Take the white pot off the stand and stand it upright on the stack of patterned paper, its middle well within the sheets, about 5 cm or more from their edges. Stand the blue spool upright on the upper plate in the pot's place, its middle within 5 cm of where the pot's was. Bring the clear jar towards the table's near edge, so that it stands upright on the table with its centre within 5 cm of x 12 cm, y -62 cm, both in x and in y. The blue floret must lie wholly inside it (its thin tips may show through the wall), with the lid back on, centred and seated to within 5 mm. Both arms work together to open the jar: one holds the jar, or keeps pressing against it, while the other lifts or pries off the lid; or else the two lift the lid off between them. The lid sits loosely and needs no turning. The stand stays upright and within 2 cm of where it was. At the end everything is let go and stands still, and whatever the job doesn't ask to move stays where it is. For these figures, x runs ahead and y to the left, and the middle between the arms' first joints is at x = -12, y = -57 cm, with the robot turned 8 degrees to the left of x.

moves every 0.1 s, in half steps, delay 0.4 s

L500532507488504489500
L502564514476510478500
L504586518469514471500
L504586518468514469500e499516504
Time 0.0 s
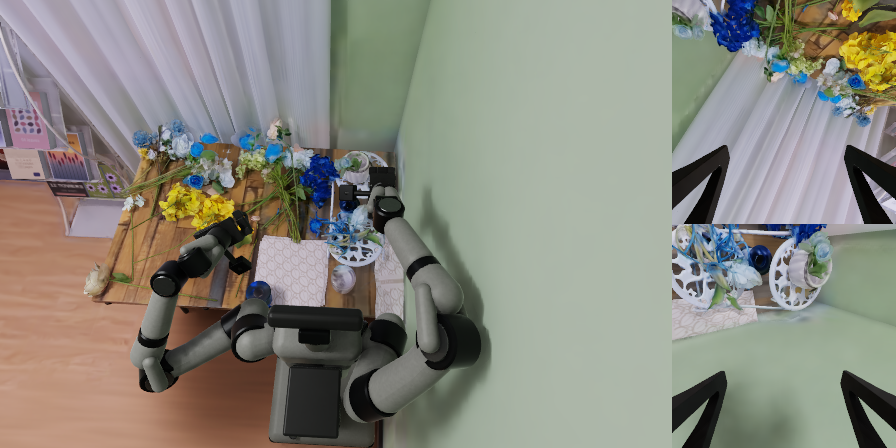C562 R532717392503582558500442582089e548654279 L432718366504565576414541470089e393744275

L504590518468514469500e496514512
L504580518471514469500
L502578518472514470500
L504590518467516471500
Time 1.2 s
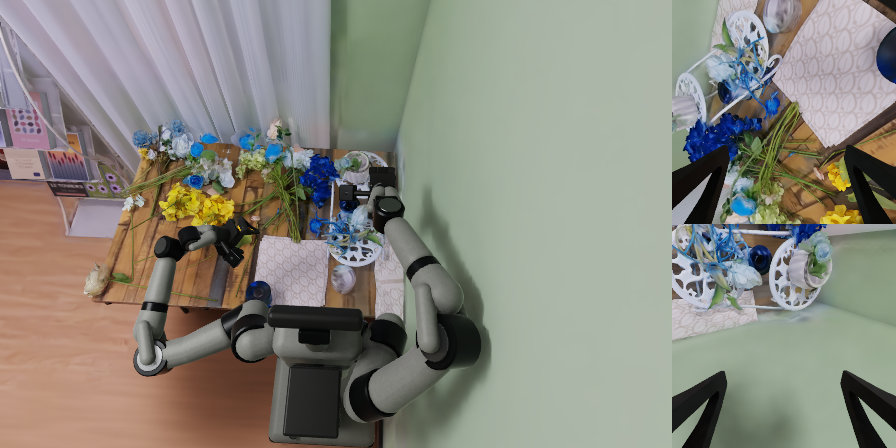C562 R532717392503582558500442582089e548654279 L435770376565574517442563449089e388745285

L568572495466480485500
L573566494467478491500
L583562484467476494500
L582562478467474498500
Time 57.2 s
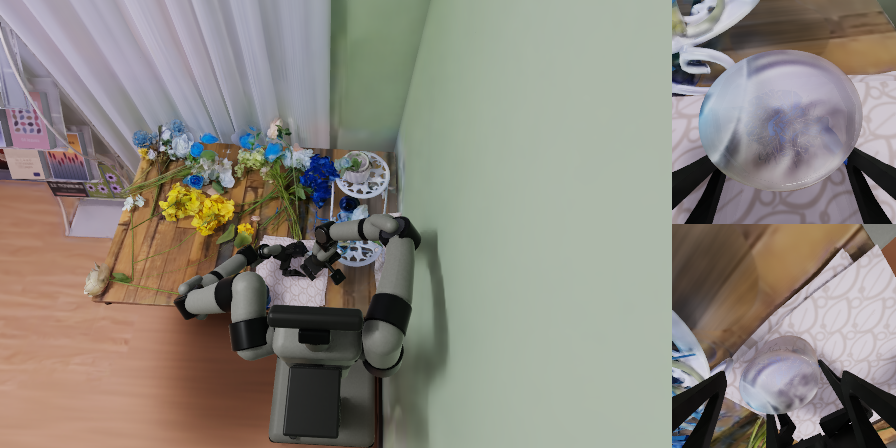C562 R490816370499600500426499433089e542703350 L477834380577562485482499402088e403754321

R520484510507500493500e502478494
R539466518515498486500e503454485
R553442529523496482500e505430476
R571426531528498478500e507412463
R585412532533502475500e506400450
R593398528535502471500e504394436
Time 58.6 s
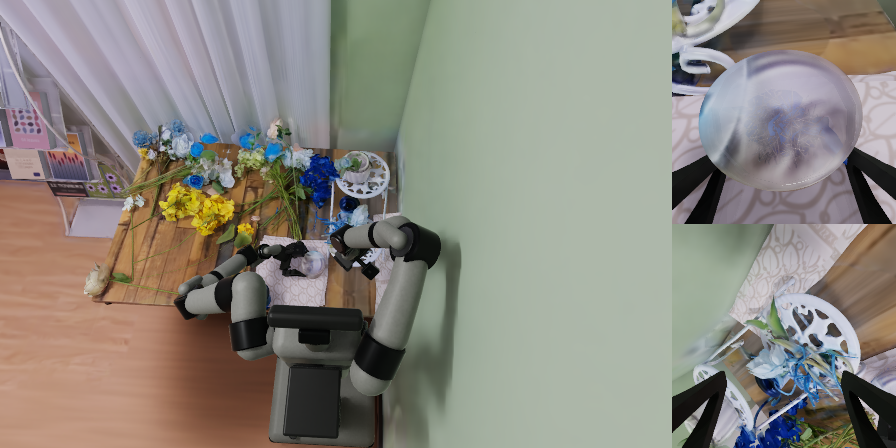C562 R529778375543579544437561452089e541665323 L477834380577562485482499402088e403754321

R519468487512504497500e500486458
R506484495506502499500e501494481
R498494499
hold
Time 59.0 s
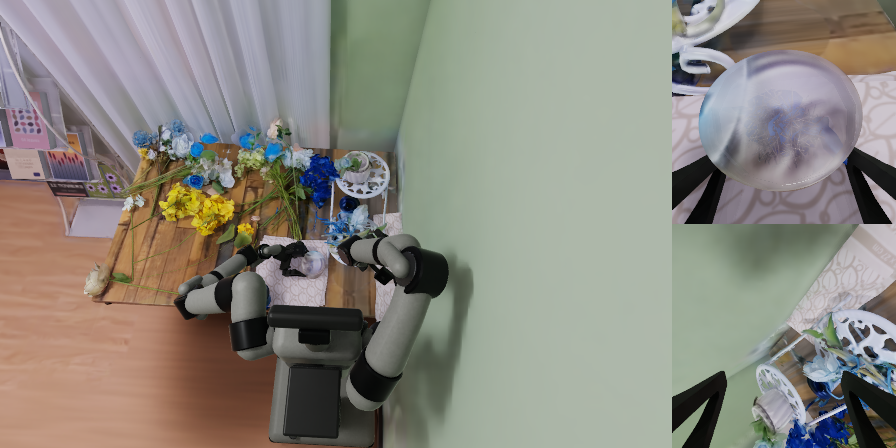C562 R540764371554565553442575467089e541657309 L477834380577562485482499402088e403754321

hold
hold
hold
hold
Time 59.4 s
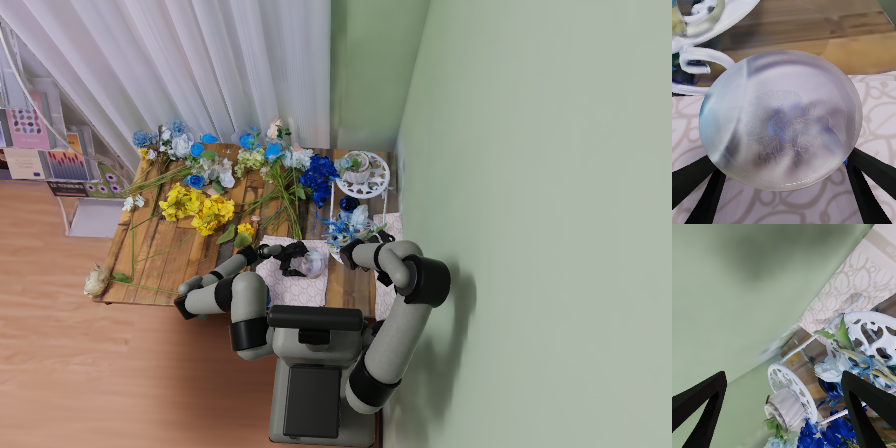C562 R541762370555564554442576470089e540655305 L477834380577562485482499402088e402754321

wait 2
L504480488
L508462476
L522466449
L532482435
L547494421
L553500423
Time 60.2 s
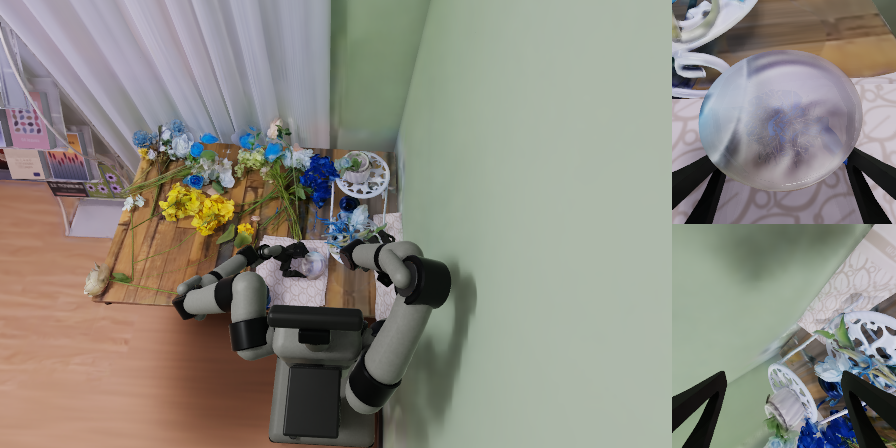C562 R541762370555564554442576470089e541655305 L478831377577562484481499402088e401752320

L568502433
L580502444
L593502456
L603498463
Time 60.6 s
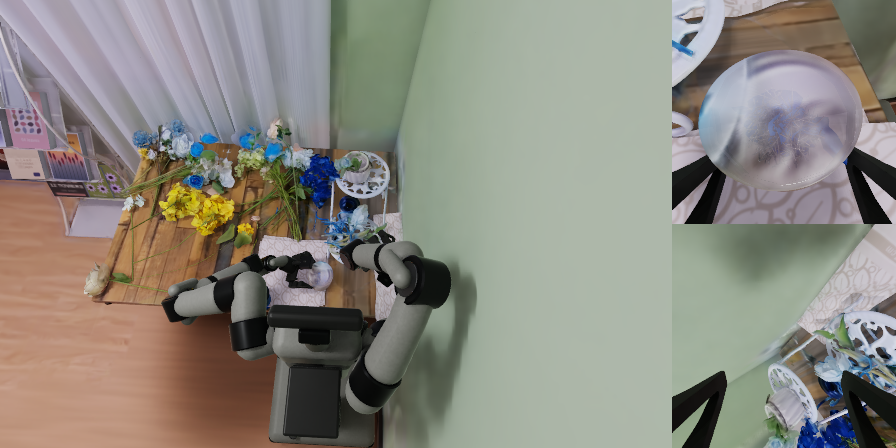C562 R541762370555564554442576470089e541655305 L487829363577562485482499402088e398749317

L582508475
L560518482
L527530493
L509534494
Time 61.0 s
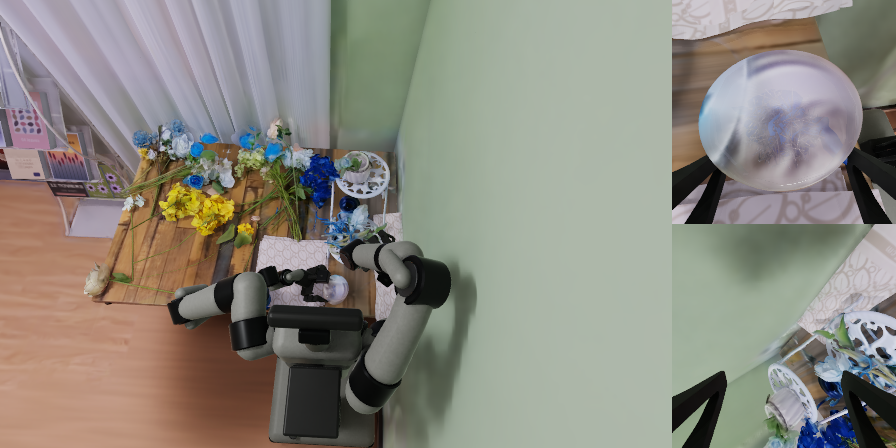C562 R541762370555564554442576470089e541655305 L503831353576563485482499402088e401754316

L504518498
L507502500
L503498502
L503498502
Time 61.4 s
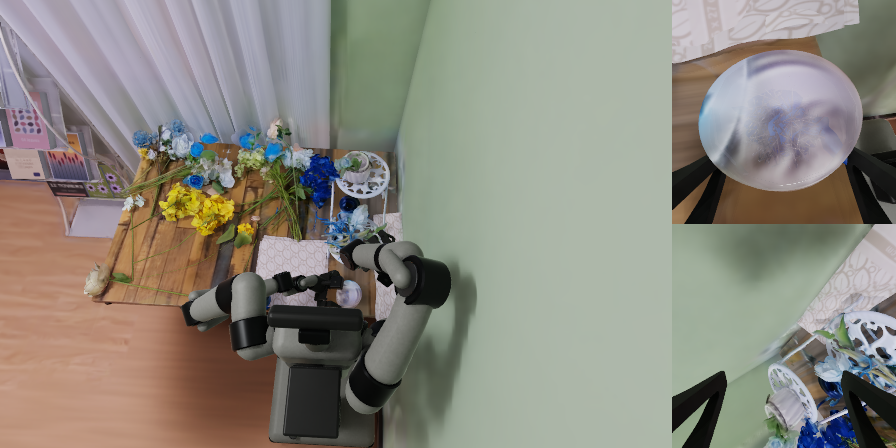C562 R541762370555564554442576470089e541655305 L510836350576563485482499402088e406760316

L504498501
L503498502
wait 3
L500500500501500498514
hold
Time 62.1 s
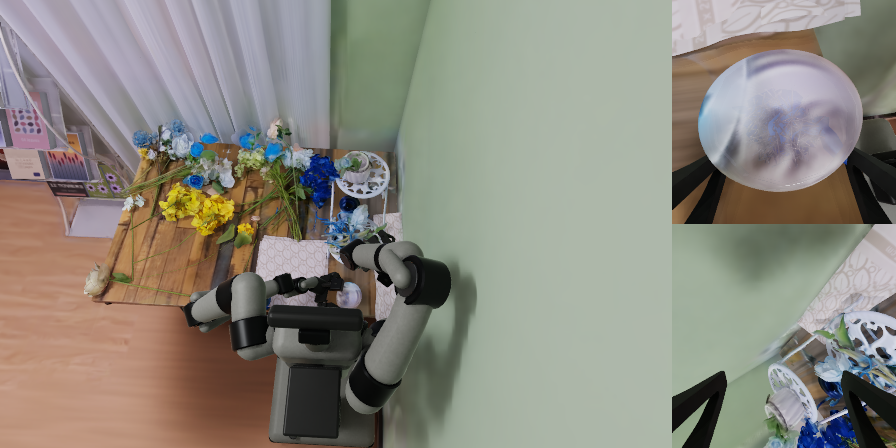C562 R541762370555564554442576470089e541655305 L511836350577562485481499402088e407761316

hold
hold
hold
hold
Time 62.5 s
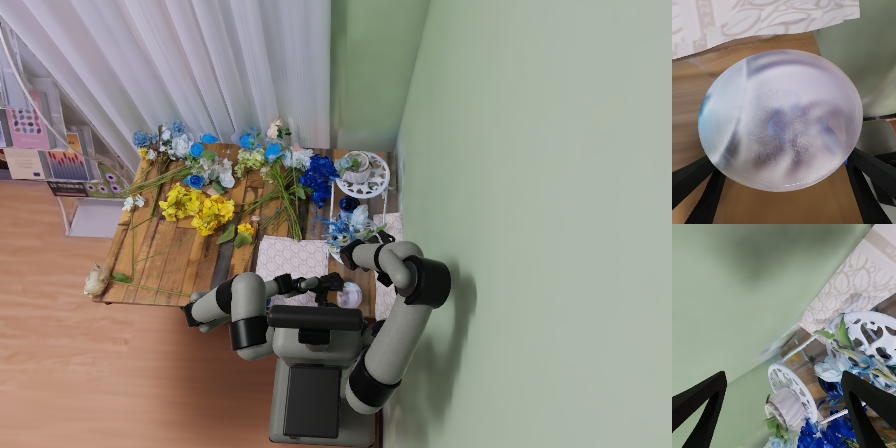C562 R541762370555564554442576470089e541655305 L511836349577562485481499402089e407762316

L485502504
L473502507
L455480507
L449456505
L456418527499492502500
L460396548500484500500
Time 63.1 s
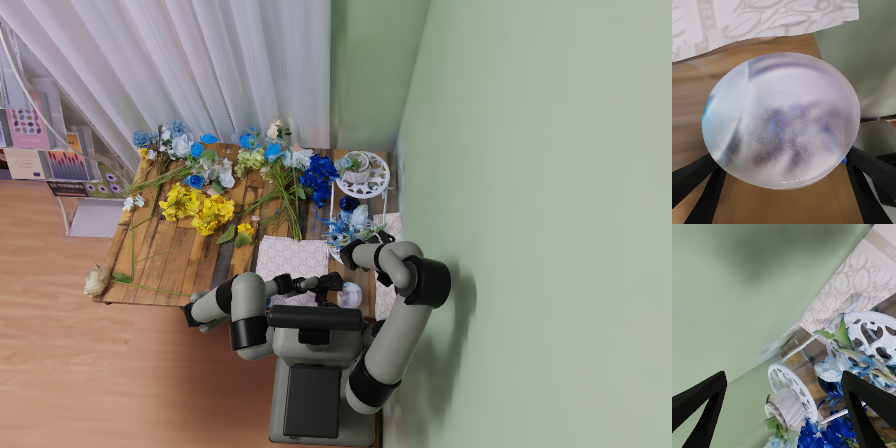C562 R541762370555564554442576470089e541655305 L509836350578561486481501402089e405759316

L469390567502474501500
L475398576500466503500
L486398574499464502500
L488396575499466502500
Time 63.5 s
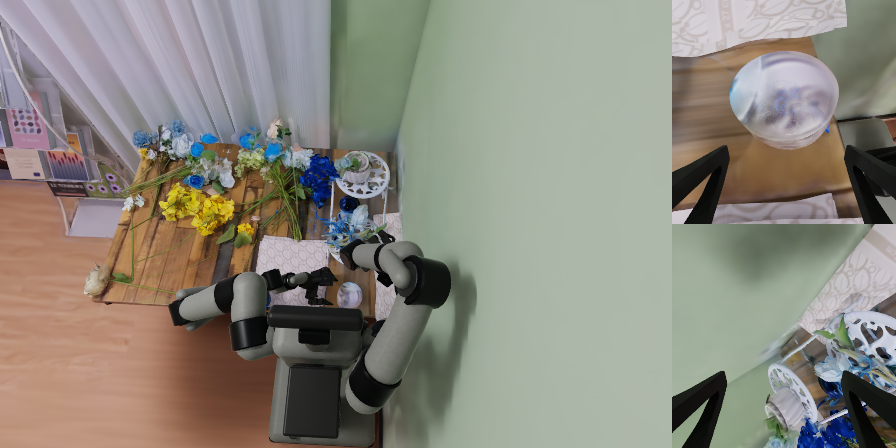C562 R541762370555564554442576470089e541655305 L501822354579560489487499401089e398750316

L490398579499468502500
L492400583502466501500
L498406588502466501500e509462539
L507410589500468500500e519470548
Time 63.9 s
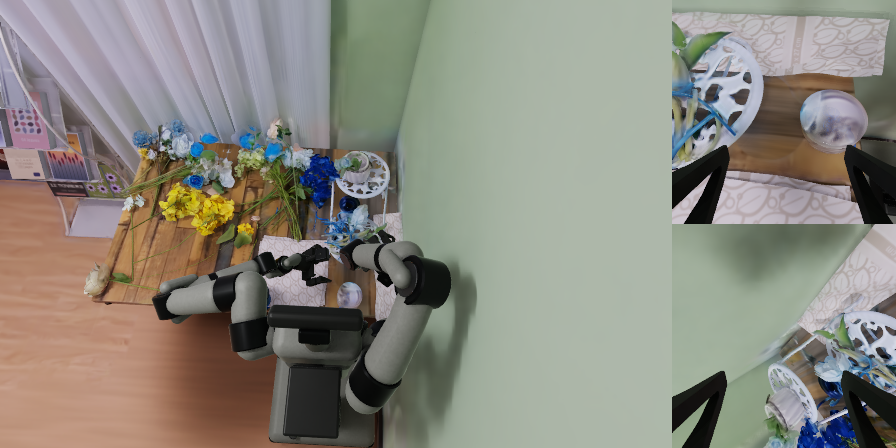C562 R541762370555564554442576470089e541655305 L498801370579561509512499401089e394739318

L512416603502470501500
L517424603500472500500
L520428608501472498500
L526432608500472497500
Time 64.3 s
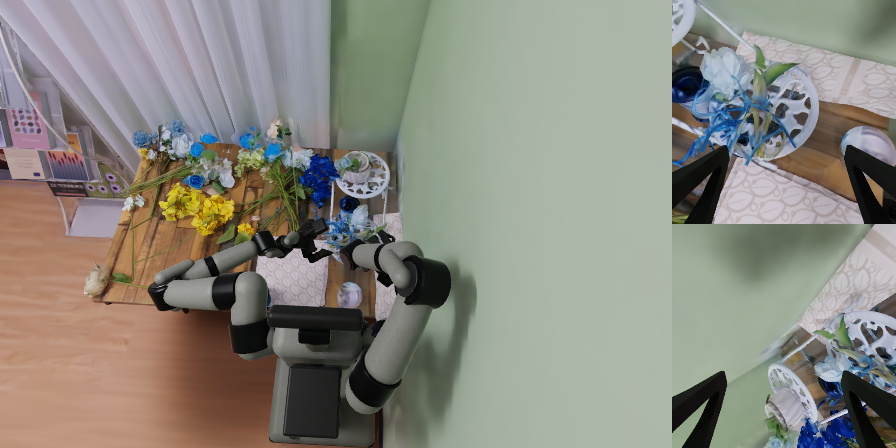C562 R541762370555564554442576470089e541655305 L497781392572562531540499408089e397733326

L529438607500474497500
L533438608501474498500
L533436608501474498500
L536436605500476497500
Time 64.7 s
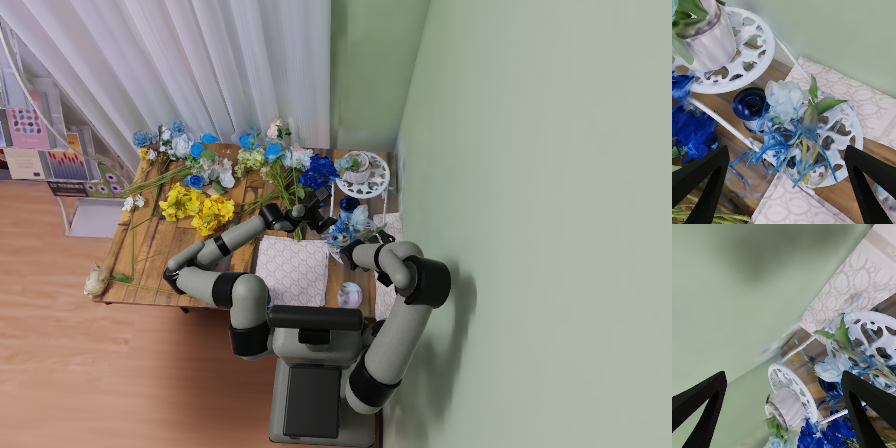C562 R541762370555564554442576470089e541655305 L498770412564562544557500418089e405733337

L531444587500480497500
L530452571498484499500
L520472537500492500500e548496522
L510484510e520506507
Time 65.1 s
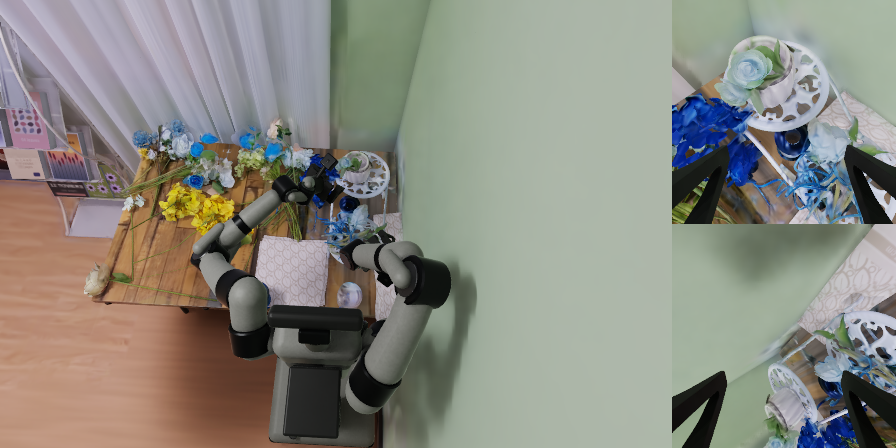C562 R541762370555564554442576470089e541655305 L502759436554562557573500432089e420733349

L507502493
L502510494
L501506496
L500506497
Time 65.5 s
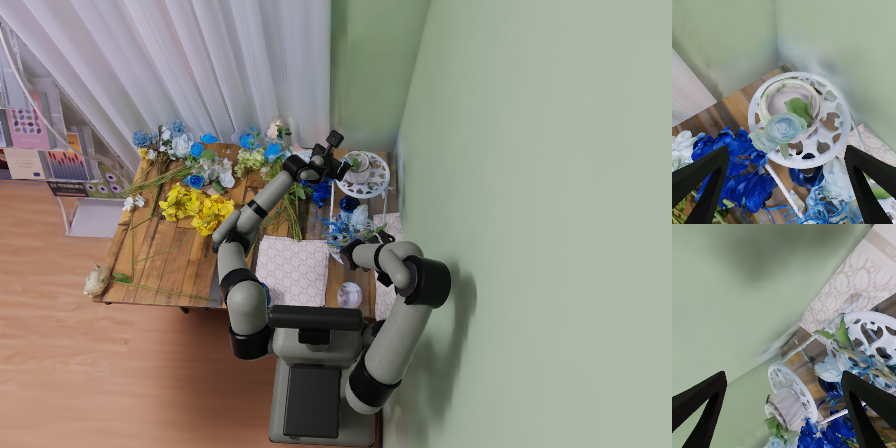C562 R541762370555564554442576470089e541655305 L506751446550560562578500437089e430731355

L500504497
hold
L506526512499500502489
L514550525498498499489
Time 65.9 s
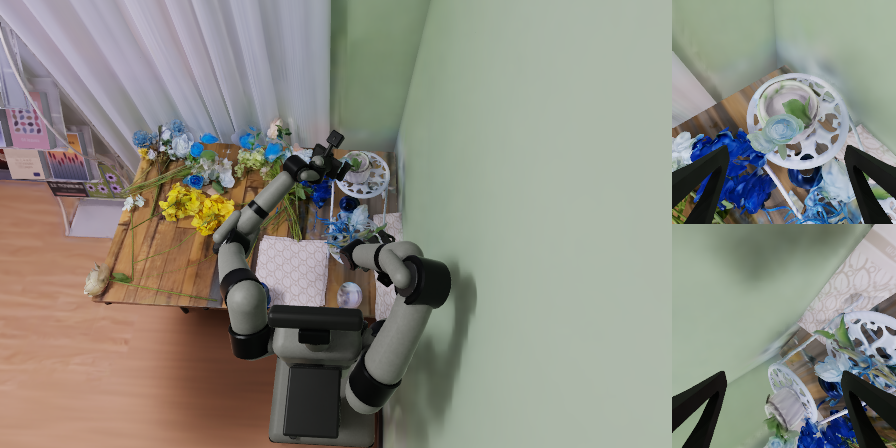C562 R541762370555564554442576470089e541655305 L506752445550561562578500437089e430731355

L521566530498498499494
L527564527
L526548522
L526534516e532518503
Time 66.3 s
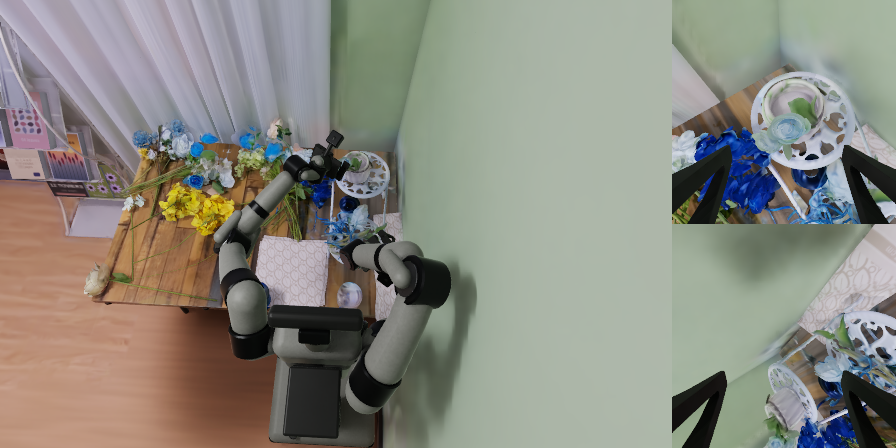C562 R541762370555564554442576470089e541655305 L505756449547562563580501439078e432732355

L519514508e520516502
L514504501
L503498502
L499498502
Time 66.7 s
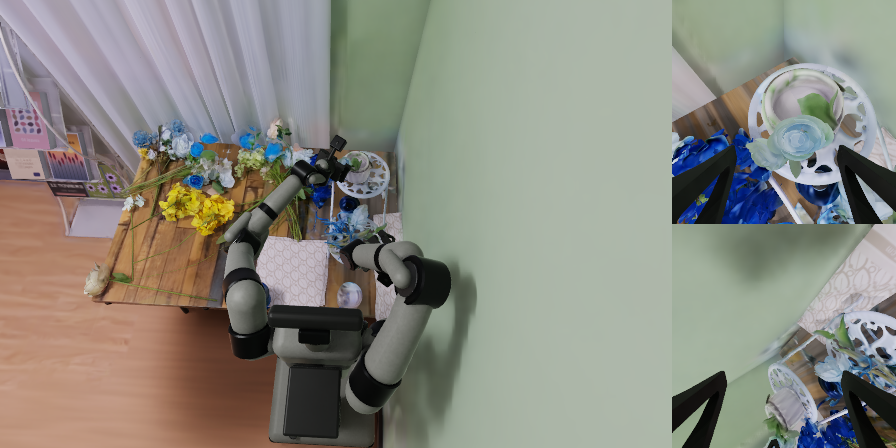C562 R541762370555564554442576470089e541655305 L508767454546562563580502439078e437735356

hold
hold
hold
L506498505500500500460
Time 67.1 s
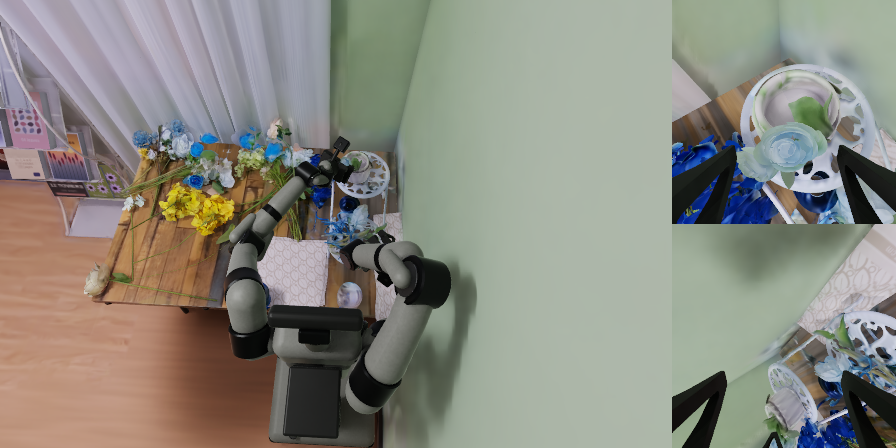C562 R541762370555564554442576470089e541655305 L510768454547562563579501439078e440736356

L511500508500500500460
L511498505500500500460
L511498498501502498476
L504498498500500500484
L503498500500500500484
